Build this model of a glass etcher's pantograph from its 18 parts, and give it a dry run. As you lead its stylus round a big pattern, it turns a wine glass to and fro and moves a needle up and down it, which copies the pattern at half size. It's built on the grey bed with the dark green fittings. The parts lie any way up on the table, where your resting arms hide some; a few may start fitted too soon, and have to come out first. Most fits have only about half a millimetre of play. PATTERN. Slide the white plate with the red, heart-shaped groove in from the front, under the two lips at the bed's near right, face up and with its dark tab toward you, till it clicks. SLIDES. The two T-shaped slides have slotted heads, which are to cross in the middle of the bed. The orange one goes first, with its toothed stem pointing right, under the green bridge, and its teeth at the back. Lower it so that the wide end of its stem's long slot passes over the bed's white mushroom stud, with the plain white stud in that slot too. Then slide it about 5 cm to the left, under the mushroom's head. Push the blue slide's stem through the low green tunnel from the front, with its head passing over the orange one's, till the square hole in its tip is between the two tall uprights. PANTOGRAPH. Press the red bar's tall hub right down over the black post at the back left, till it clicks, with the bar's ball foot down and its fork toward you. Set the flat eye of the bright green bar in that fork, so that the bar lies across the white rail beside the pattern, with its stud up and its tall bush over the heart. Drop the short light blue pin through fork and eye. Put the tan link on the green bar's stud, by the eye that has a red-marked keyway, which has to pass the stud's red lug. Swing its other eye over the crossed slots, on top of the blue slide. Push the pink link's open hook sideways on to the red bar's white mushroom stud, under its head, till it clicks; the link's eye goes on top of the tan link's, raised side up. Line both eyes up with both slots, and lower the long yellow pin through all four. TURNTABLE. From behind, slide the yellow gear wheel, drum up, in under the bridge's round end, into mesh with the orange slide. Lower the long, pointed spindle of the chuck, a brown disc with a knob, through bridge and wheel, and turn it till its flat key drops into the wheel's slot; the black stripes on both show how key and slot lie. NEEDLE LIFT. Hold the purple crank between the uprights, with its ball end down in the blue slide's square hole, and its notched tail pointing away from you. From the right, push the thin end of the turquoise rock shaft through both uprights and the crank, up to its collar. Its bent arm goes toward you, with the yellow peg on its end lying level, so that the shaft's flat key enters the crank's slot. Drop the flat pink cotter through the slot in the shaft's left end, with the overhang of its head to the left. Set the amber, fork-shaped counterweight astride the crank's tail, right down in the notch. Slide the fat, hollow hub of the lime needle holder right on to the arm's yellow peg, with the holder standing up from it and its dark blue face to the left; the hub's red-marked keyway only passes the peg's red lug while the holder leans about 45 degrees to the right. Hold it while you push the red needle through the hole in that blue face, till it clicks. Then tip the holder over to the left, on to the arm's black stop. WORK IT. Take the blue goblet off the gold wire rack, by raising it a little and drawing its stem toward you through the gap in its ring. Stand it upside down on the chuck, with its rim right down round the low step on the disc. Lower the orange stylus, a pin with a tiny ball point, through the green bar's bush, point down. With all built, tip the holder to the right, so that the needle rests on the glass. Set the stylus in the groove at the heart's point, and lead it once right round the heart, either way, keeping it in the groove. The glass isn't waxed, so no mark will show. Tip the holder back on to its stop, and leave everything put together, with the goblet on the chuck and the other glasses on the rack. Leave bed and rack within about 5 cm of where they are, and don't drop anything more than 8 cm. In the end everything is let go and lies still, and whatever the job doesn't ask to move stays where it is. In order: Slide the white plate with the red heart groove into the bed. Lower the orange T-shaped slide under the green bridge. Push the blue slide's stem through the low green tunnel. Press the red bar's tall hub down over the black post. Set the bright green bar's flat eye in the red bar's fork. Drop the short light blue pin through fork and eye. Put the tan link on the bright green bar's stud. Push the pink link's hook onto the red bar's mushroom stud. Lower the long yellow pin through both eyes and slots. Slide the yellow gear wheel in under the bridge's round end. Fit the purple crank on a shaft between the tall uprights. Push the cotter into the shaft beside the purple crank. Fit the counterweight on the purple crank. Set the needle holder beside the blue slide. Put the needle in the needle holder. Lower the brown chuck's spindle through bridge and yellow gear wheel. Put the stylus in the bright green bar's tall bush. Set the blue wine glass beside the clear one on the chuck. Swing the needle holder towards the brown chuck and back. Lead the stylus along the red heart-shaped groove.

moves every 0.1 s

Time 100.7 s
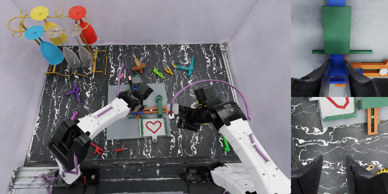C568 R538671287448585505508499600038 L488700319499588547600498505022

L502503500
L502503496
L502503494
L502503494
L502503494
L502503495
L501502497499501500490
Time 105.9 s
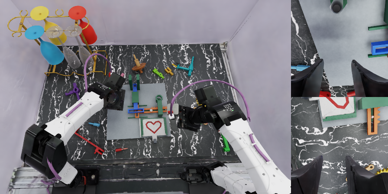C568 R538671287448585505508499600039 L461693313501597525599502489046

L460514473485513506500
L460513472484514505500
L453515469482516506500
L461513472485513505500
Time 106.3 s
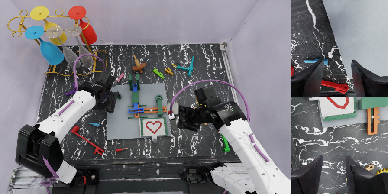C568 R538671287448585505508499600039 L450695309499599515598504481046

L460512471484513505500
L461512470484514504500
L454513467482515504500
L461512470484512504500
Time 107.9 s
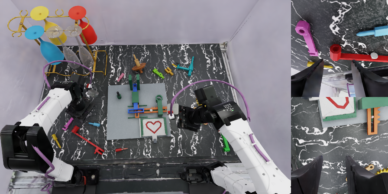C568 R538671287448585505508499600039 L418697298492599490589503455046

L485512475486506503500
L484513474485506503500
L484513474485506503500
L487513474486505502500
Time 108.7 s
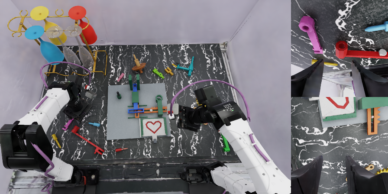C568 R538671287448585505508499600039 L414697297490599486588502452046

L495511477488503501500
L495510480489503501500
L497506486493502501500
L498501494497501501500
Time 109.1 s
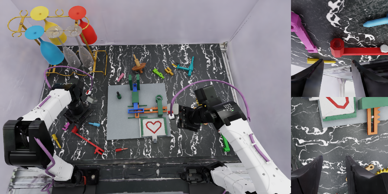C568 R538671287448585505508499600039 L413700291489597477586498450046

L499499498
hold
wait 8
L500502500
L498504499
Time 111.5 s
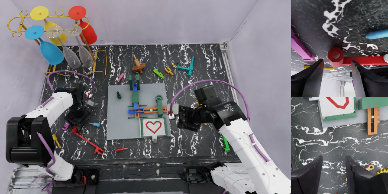C568 R538671287448585505508499600039 L413706290488596476587498450046

L500507504
L500507504
L500507504
L500506503
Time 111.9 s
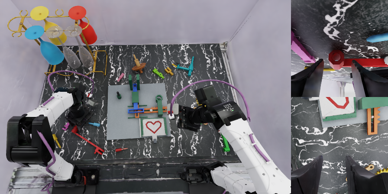C568 R538671287448585505508499600039 L413707290488596477587498450046

L500504502
L500502501
hold
hold
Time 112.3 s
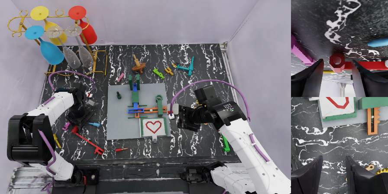C568 R538671287448585505508499600039 L413708291488597477587499450046

hold
L500499500499501500460
L500499500499501500460
L500499500499500500466
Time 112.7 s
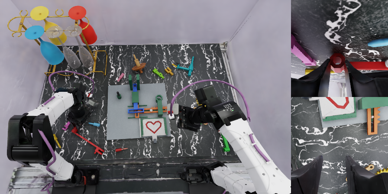C568 R538671287448585505508499600039 L413708291488597477586499450024

L500499500500500500477
L500499500500500500477
L500499500500500500477
L500492500
L500484500
L503478502502502496490
L507471505504504493490
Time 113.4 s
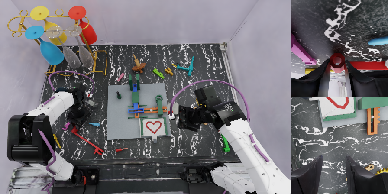C568 R538671287448585505508499600039 L412707290488596477586498449024

L514467511508507486490
L520464515512509481490
L526464517514510477490
L530466518514511475490
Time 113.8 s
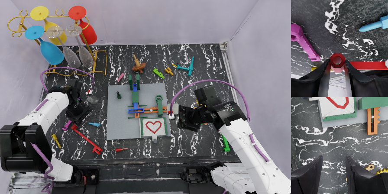C568 R538671287448585505508499600039 L415700294498599487581494442024

L534466520514512473490
L537467522514513472490
L540465524515513472490
L542464525516513472490
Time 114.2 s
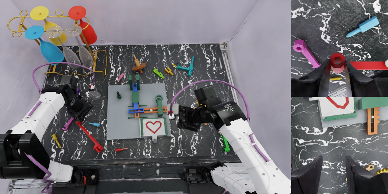C568 R538671287448585505508499600039 L422695300517598496572485432024

L545462527517512471490
L548461529517512470490
L550460531518513470490
L552459534519513470490
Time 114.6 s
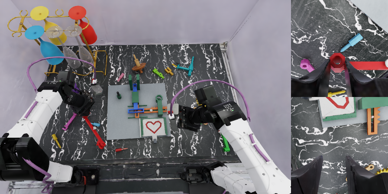C568 R538671287448585505508499600039 L431689306537593504560479423024

L553460535519513469490
L554461536519513469490
L556463536519514468490
L556465535519514468490
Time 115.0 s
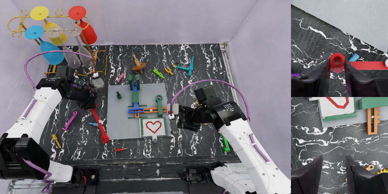C568 R538671287448585505508499600039 L440684314556582511548479415024

L554467533519515468490
L552466532519515468490
L550465532520515467490
L548465531520515467490
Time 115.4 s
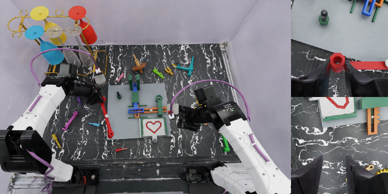C568 R538671287448585505508499600039 L450682321573568513534481408024

L546465528521515467490
L544466525521516467490
L541467521520516468490
L537470516518515469490
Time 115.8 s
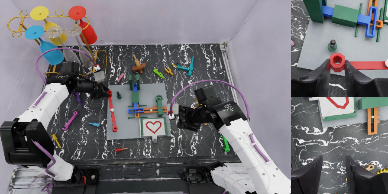C568 R538671287448585505508499600039 L457680328586549514522490403024

L530472510514513475490
L526473505511511478490
L523475501509511481490
L520480498507509483490
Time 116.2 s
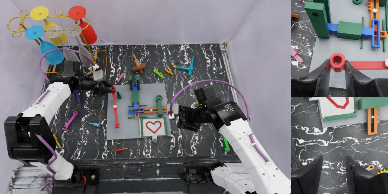C568 R538671287448585505508499600039 L461679332592538513516497401024

L517486496504508486490
L515490494503507488490
L514489494502506489490
L514490493502506490490
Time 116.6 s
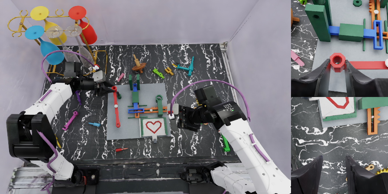C568 R538671287448585505508499600039 L461680333593535513514500401024

L513491492501506490490
L513490492500506490490
L513489491500506490490
L513488491499506490490
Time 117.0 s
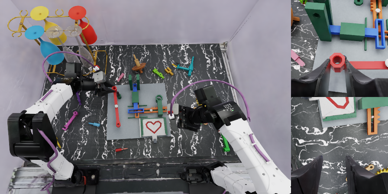C568 R538671287448585505508499600039 L461681333593535514514501401024

L513486490500506490490
L513485490499506490490
L513485490499506490490
L513485490499506490490
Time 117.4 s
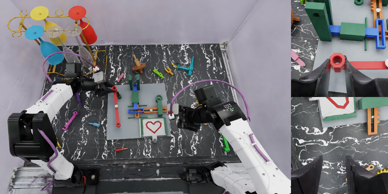C568 R538671287448585505508499600039 L461681333593535514514501401024

L513485491499506490490
L512485491499506490490
L512486490498506491490
L511486490498506491490
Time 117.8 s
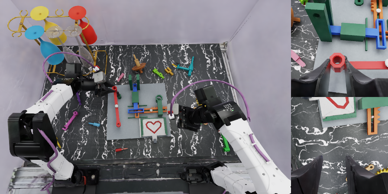C568 R538671287448585505508499600039 L461681334593534514514501401024

L511486491498505491490
L511486491498505491490
L511486491499505491490
L511486491499506492490
L511486491500506492490
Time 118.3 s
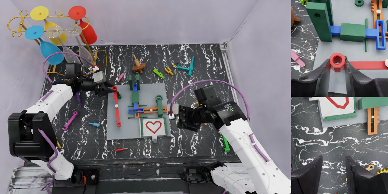C568 R538671287448585505508499600039 L461681334593533514515500401024

L511486491500506492490
L511486491500506492490
L511486491500506492490
L511486491500506492490
L509487492500506492490
L507487493500506492490
L503488496500506492490
L500488498500506491490
L498488501500506492490
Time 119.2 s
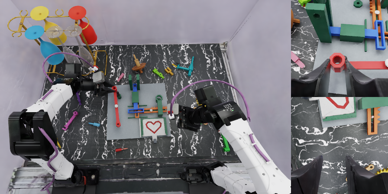C568 R538671287448585505508499600039 L461681334594531512513500401024

L495489503500505493490
L496485502501504495490
L497482501502503496490
L498478501502502497490
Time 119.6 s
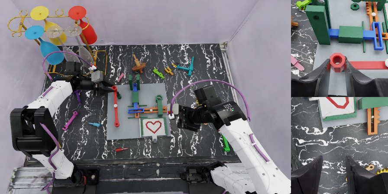C568 R538671287448585505508499600039 L461681334596528509510499400024

L499476500502501497490
L500476499
L500482499
L497487501502497504490
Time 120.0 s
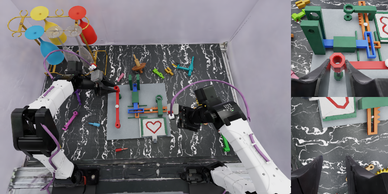C568 R538671287448585505508499600039 L465677332598521504505496400024

L495489502503496505490
L495492501503495506490
L495495501504495506490
L494498503504495506490
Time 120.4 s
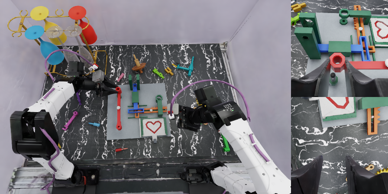C568 R538671287448585505508499600039 L467675329598520502503495400024

L492499506505494506490
L490501509505494507490
L488502509505494507490
L487503511506494507490
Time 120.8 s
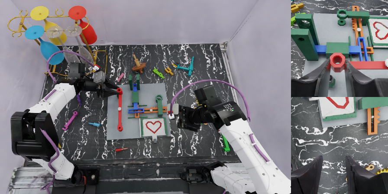C568 R538671287448585505508499600039 L468675328598519502503494400024

L487505511506494507490
L487507511505494507490
L487508511505494507490
L487508511505494507490
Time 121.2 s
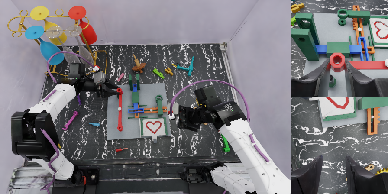C568 R538671287448585505508499600039 L468676328598519502503495400024

L487509511504494507490
L487508511504494507490
L487507511504494507490
L487507511504494507490
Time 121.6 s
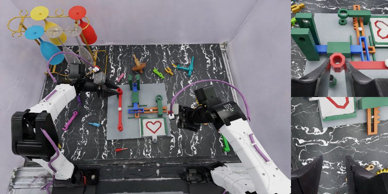C568 R538671287448585505508499600039 L468676328598519502503496400024

L487507510503494507490
L487507510503493507490
L487507510503494507490
L489506509503494507490
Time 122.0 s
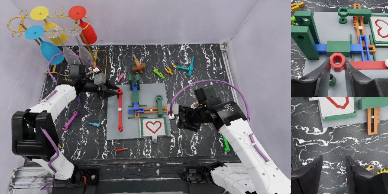C568 R538671287448585505508499600039 L468677328598520503504496400024

L490503509503495506490
L491501508503496505490
L495500506503497504490
L498499503502499502490
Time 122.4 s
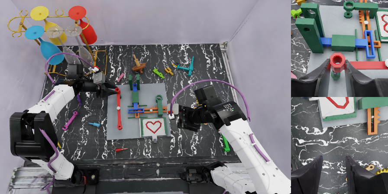C568 R538671287448585505508499600039 L465678330597525507508498400024

L500498501
hold
hold
hold
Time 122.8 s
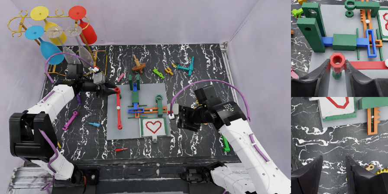C568 R538671287448585505508499600039 L465678330596525508508499400024

hold
hold
hold
L501498500
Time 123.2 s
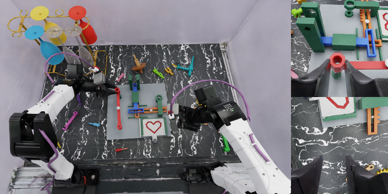C568 R538671287448585505508499600039 L465679330596525507508499400024

L501498501
L501498501
L501498501
L501498501
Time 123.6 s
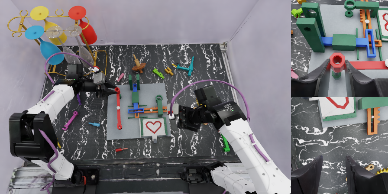C568 R538671287448585505508499600039 L465678330596525508508499400024

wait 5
L500501500
L499501500
L498501501500499500490
L498502501
L497503501
L497503502
L497504502
L497505502
L497505501
L498505501
L498505501
L497505501
L498505501
L498505501
